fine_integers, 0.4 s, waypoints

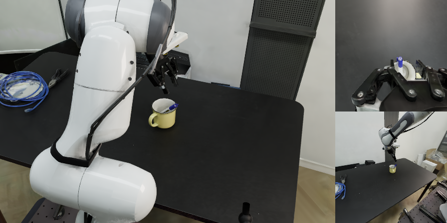R 610 30 180, -15 -45 -88, -94 34 -2, 52. Camera -364 -272 922, 73 24 -64, 31 -95 0
60983,2976,18020,15522,-22294,4131,5209

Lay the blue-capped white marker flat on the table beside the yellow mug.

61549,5286,15948,15642,-22046,4092,8813
